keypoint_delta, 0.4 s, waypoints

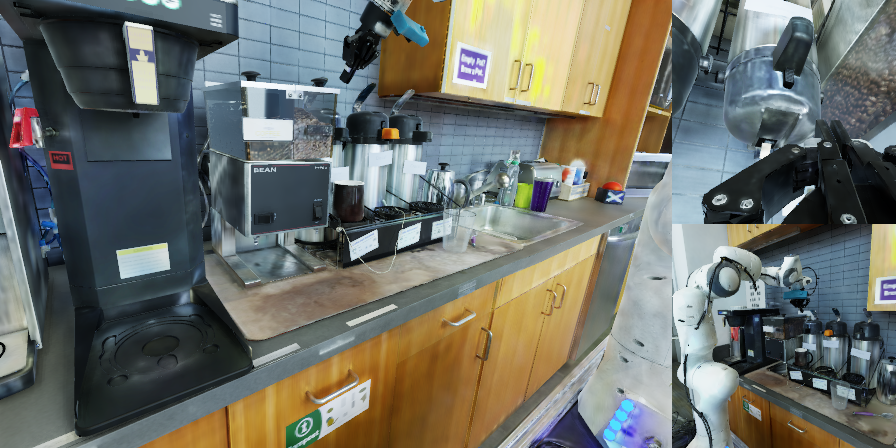R 20 -119 887, -47 83 30, -56 -1 -83, 6. Camera 350, 1 28 96, 100 -4 0

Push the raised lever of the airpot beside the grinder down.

R438469574526498528500499514
